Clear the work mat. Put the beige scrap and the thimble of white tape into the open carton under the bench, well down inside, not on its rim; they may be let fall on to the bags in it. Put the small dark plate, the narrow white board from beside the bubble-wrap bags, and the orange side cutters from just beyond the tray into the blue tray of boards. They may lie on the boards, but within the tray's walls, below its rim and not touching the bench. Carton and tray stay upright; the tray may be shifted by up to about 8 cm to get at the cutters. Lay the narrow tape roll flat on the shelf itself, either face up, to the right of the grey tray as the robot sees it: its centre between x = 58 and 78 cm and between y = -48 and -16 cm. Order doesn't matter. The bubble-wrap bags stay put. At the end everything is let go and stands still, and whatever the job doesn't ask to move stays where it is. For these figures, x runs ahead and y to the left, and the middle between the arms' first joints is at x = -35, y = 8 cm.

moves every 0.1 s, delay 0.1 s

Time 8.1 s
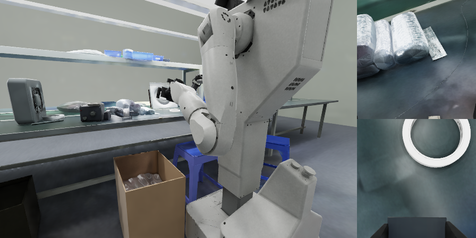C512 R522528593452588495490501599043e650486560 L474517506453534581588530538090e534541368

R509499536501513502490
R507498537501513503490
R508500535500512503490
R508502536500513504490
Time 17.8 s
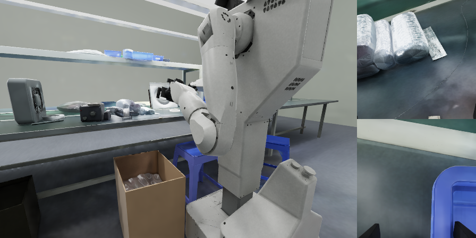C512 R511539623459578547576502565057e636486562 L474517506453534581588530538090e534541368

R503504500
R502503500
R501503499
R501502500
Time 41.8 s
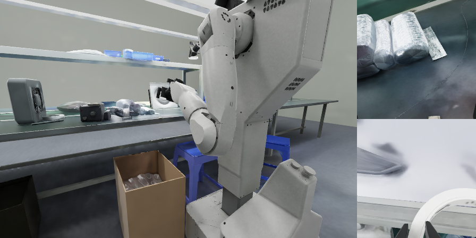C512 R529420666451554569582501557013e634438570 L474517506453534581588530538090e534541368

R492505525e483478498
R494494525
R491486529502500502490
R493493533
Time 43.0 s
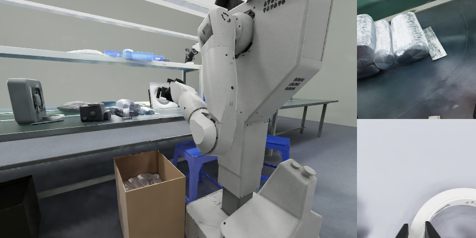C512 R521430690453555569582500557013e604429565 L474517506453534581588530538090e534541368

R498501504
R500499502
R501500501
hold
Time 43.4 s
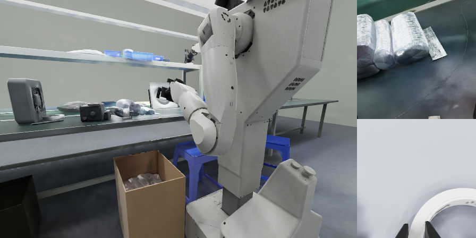C512 R519431691453555568582500557013e601428564 L474517506453534581588530538090e534541368

R504501503
R504499503
R503499502
R503499502
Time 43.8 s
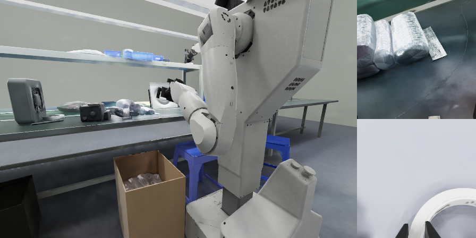C512 R520431691452555569582500557013e602428564 L474517506453534581588530538090e534541368

R503499502
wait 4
R501500500500500500520
R500500500500500500520
R500500500500500500516
hold
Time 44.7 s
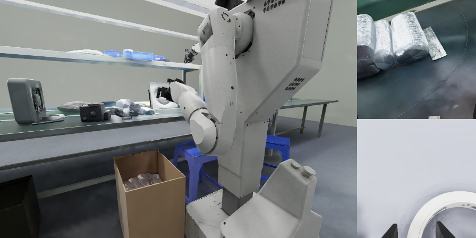C512 R520431691453555569582500557031e602428565 L474517506453534581588530538090e534541368

hold
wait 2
R500492499
R501483498
R506467490500500500521
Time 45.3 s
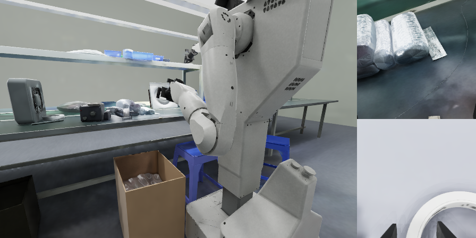C512 R521430691453555569582500557031e603427565 L474517506453534581588530538090e534541368

R509450481501500500521
R514445474501499501538
R523447475501501501529
R522465482500501501525
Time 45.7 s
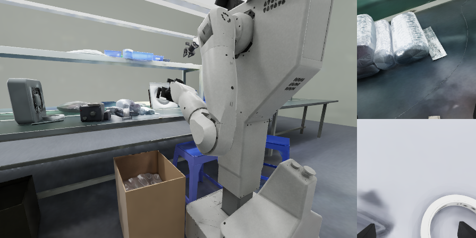C512 R522413682452554569582500557071e611421565 L474517506453534581588530538090e534541368

R514478488500500500512
R506494494500500499506
R499501496e504496499
R498502498e502496499
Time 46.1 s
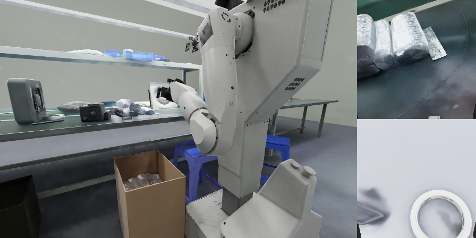C512 R528404679453554570583500556089e620418566 L474517506453534581588530538090e534541368

hold
R500498500
R500498500
hold
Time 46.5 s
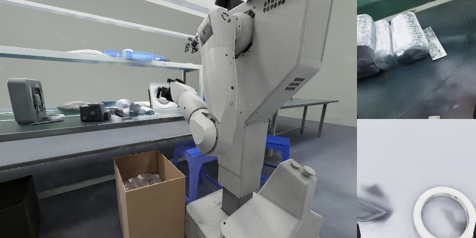C512 R528406678453555569583500556089e620418566 L474517506453534581588530538090e534541368

hold
hold
hold
hold
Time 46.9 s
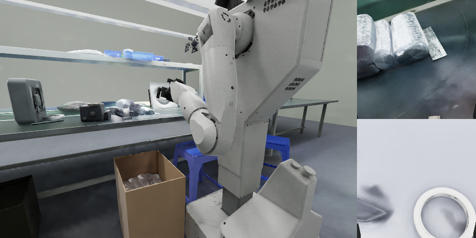C512 R528405678453554569583500556089e620418566 L474517506453534581588530538090e534541369

hold
L512501509499505497500
L525503518498509493500
L532502523498512491494
L529500523498511492494
L522501519498509494500
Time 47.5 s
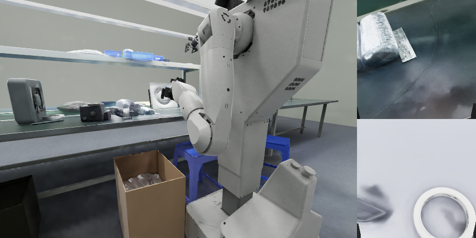C512 R528405678453555569583500556089e620418566 L484518513467540585594522526085e531543372

L524502520498509493500
L526503521498510492500
L525502519498510493500
L523501519498509494492
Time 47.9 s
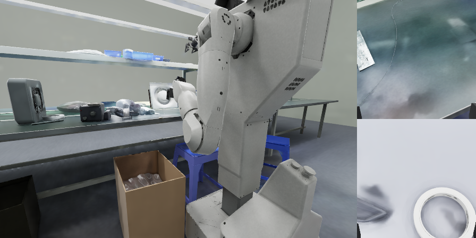C512 R528405678453555569583500556089e620418566 L496520520485545588599511511083e525544378

L525504520497510493492
L526505520496511493500e425483510
L528505523495510495500e429483520
L528505524496508498500e439485527
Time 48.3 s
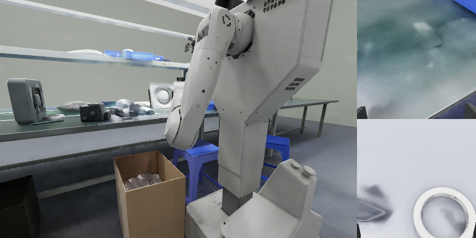C512 R528405678453555569583500556089e620418566 L506521527499549587600501500075e507541382

L527503524496507499500e452488531
L525502524497504501492e462490536
L524502525497503502492
L527502525497503501500
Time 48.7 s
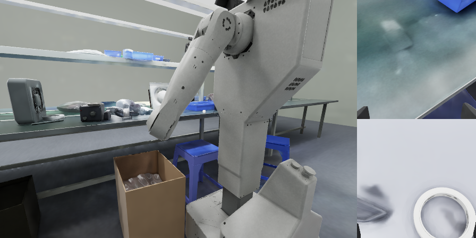C512 R528405678453555569583500556089e620418566 L518525535507554584600499492068e490537392

L514499517e477491528
L514499516498501501496e483493528
L517503519497502502500
L526504524497503502500
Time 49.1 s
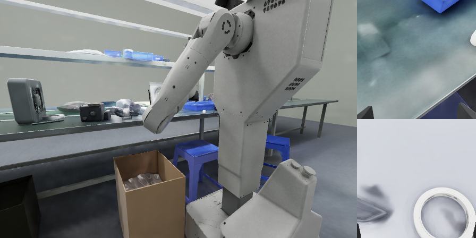C512 R528405678453555569583500556089e620418566 L526527542508558581600500490063e483535404

L522499516e488493530
L518499516498502500500e491494529
L514502521497500502500
L524504525497501501500
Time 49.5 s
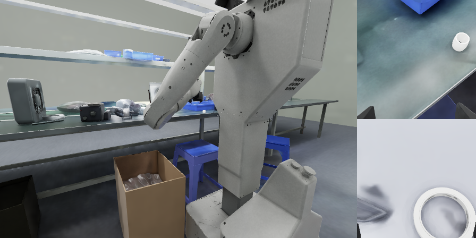C512 R528405678453555569583500556089e620418566 L535529548510562578599501487062e481534417

L525501515498503499500e496494529
L521500515498502500491e495492529
L515502519498501502491
L517501522498501501500
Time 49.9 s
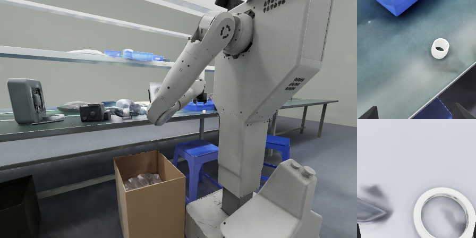C512 R528405678453555569583500556089e620418566 L545531554512566574599500484055e482533429

L523501516498502499500e502494529
L520503511498502500500e495490525
L510500512
L502496514500499502500
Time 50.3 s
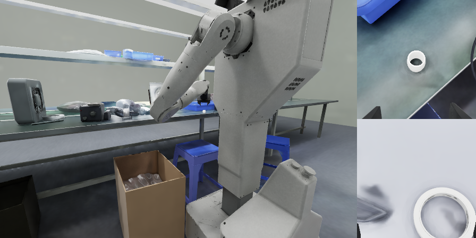C512 R528405678453555569583500556089e620418566 L553533560513568572598500482052e483531440

L508500508e490487518
L510501505e484483518
L504498507500501500500
L496495511
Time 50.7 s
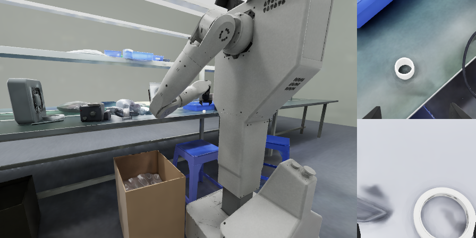C512 R528405678453555569583500556089e620418566 L558534561515569570598499480052e481528445

L501500507499500501500e488485515
L505502504e485481517
L502497504
L493492507
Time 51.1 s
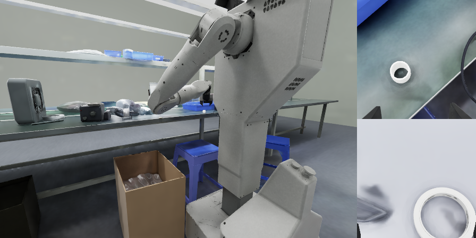C512 R528405678453555569583500556089e620418566 L559534563516570570598499479052e478523450

L495498503
L499502500
L500502500
hold
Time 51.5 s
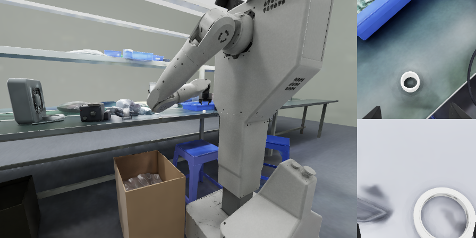C512 R528405678453555569583500556089e620418566 L558533565514570570598500480052e477522451

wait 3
L500508513
L501516526
L501515526e498487520
L502513523e496486519
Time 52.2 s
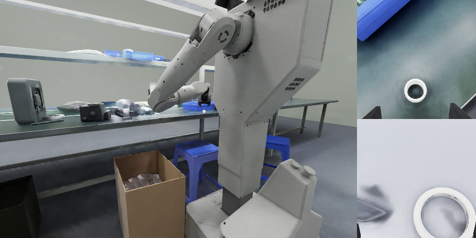C512 R528405678453555569583500556089e620418566 L557540571513571570598500482052e478521454

L501516522
L496517516
L500518504
L504512499e496496502
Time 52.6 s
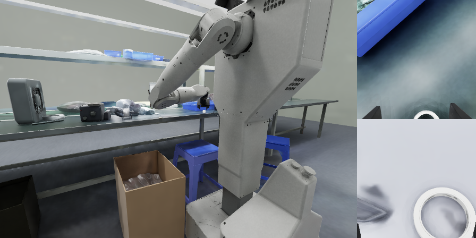C512 R528405678453555569583500556089e620418566 L557546576512570571598501482052e478518458

L502509500e495494503
L498505502
L496502504
L497501503501500500460
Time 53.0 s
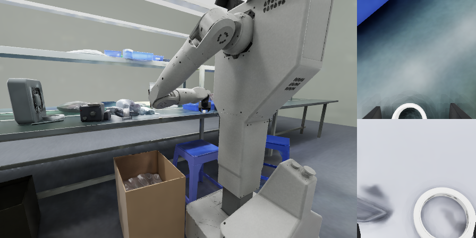C512 R528405678453555569583500556089e620418566 L559551575514570570598500481052e477518458

L498499502501500500460
L499500501500500500473
L499500500500500500488
L500499500500500500488
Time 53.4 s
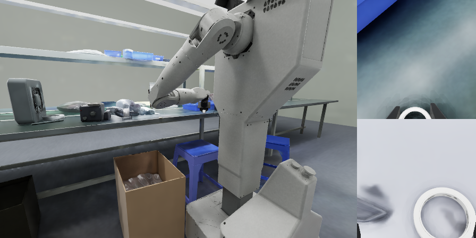C512 R528405678453555569583500556089e620418566 L558551576513569571598500481023e477518458

L500499500500500500488
L500490500
L500481500
L500475501
L499471503
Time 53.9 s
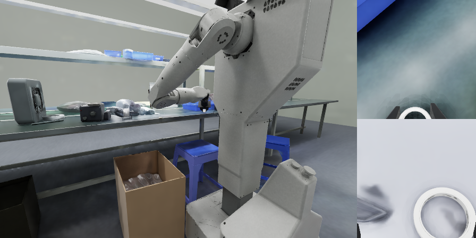C512 R528405678453555569583500556089e620418566 L558548575514570570598500481023e477517458

L499482502e494490507
L501493500e495492505
L500498500
hold
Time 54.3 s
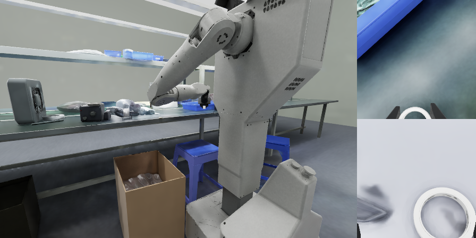C512 R528405678453555569583500556089e620418566 L558542576514569571598500481023e475514460

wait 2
L487499493
L475499485499500500490
L470501484
L467501485
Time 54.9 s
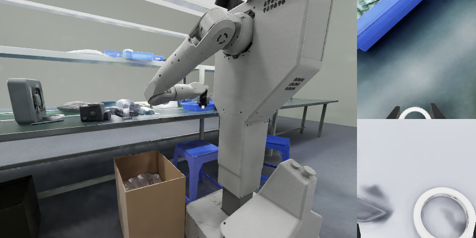C512 R528405678453555569583500556089e620418566 L553541573514569571598500480023e471513456

L468500482499501500490e473485477
L469499479e471482475
L472499487
L471498489
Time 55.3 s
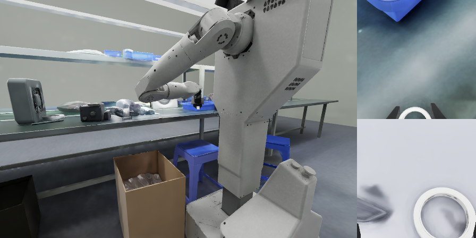C512 R528405678453555569583500556089e620418566 L541542565515571569598499480023e461508447

L473497485
L469497481499501501490
L470499487
L471498488
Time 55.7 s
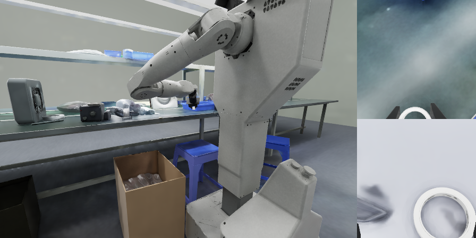C512 R528405678453555569583500556089e620418566 L531542559515572568598499479023e454504439

L472496485e481480478
L469496481e479477473
L470497488
L471497489
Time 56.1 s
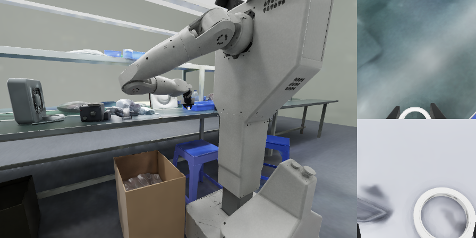C512 R528405678453555569583500556089e620418566 L521541553515572568598499479023e447497430

L473497485500501500490
L468497481
L470498487
L471498488499499502490
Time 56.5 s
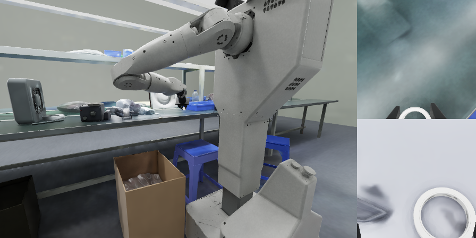C512 R528405678453555569583500556089e620418566 L511541547516572567598499478023e443491420

L474497485
L468496482
L470498487
L472498487
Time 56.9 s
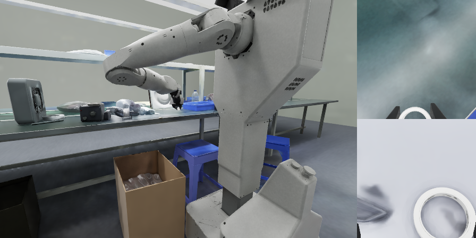C512 R528405678453555569583500556089e620418566 L500541541515573567598499479023e440485411

L473497486
L467497482500501501490
L470499486
L471498487
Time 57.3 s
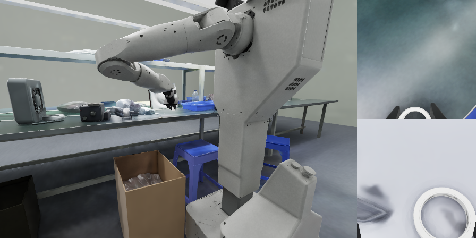C512 R528405678453555569583500556089e620418566 L488540534515573566598499478023e438479400

L473498485
L467499481499500501490
L471499485
L472499487
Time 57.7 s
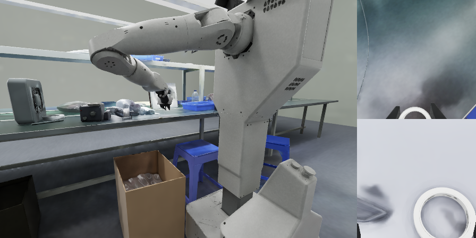C512 R528405678453555569583500556089e620418566 L479540529516573566597499478023e437474393

L473498485
L467499481499500501490
L470500485
L474499483
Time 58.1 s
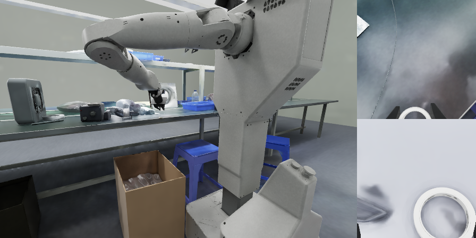C512 R528405678453555569583500556089e620418566 L469539523516574565597499477023e437468385

L479499478
L475500471499501500490
L478501478
L489502475
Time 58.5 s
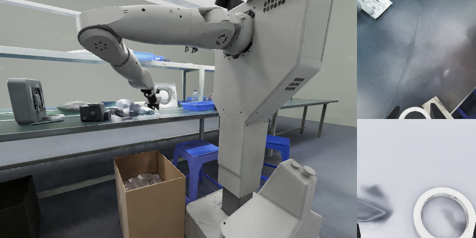C512 R528405678453555569583500556089e620418566 L461538515517574565597499476023e439463377

L501503469499501501490
L505504460
L498503471
L503502474
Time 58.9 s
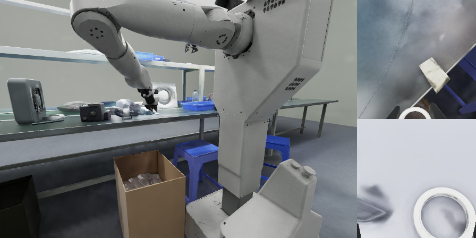C512 R528405678453555569583500556089e620418566 L460539503516575564597500476023e441456368

L512502471
L518503464498501500490
L508505471
L505509476
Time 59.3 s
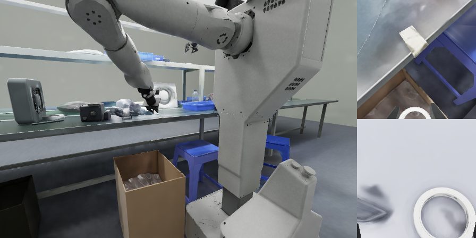C512 R528405678453555569583500556089e620418566 L464540492517576563597499476023e444451361

L508515475
L513522467498501500490
L508517475e503487495
L502520487e498497503
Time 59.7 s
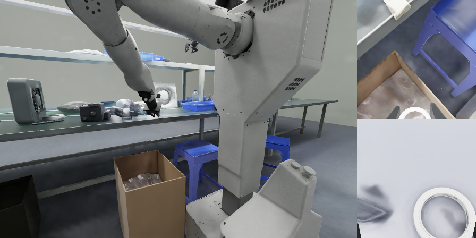C512 R528405678453555569583500556089e620418566 L467545482516576562597500476023e447447356

L500529491
L503544485498502499490
L504535486497501499490
L501526497
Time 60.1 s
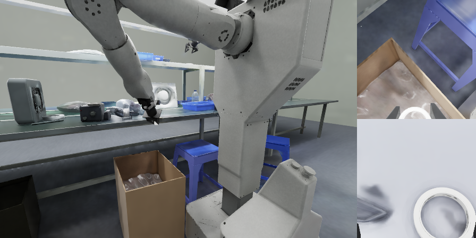C512 R528405678453555569583500556089e620418566 L467556477516577561597499475023e446449358

L498528502500501500490
L496539500
L501530497
L502528498
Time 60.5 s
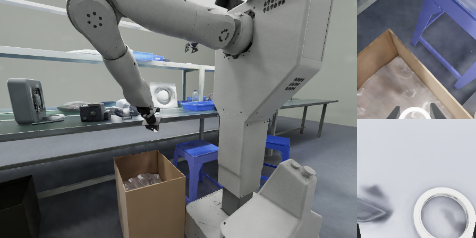C512 R528405678453555569583500556089e620418566 L466567477517577561597499475023e444455361

L499531499
L495539498499501501490
L502530497
L502528499
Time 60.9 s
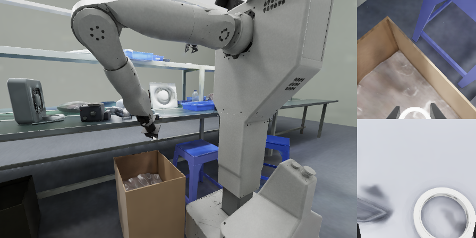C512 R528405678453555569583500556089e620418566 L465579476516578561597500475023e443462365

L499531500
L496534498499501501490
L501530497
L502522499e503518504
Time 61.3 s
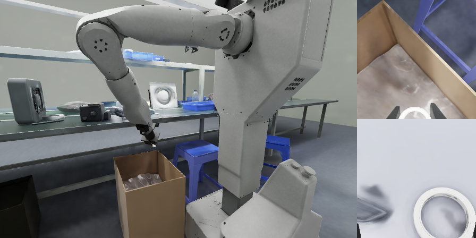C512 R528405678453555569583500556089e620418566 L464591476516578560596500474023e443469369

L501518500e504516502
L501519497
L504521491
L505515494
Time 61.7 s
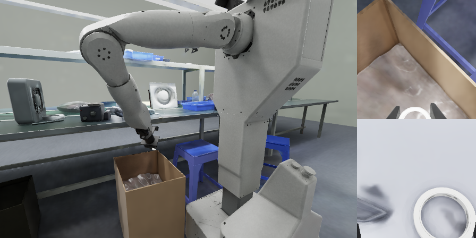C512 R528405678453555569583500556089e620418566 L463597476516578561597501474023e444473370

L501509500
L499508501
L500508500
L501509500
